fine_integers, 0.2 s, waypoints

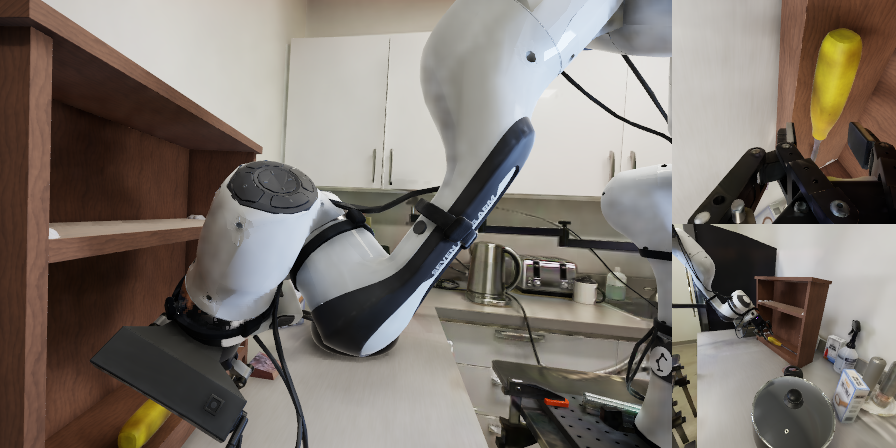R 693 145 111, 48 -41 -78, 87 16 46, 49. Camera 424 530 354, 19 -98 -4, -98 -20 5
69324,14458,11145,16951,17828,543,4909

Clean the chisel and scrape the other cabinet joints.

70374,14968,11104,16696,17916,375,4903
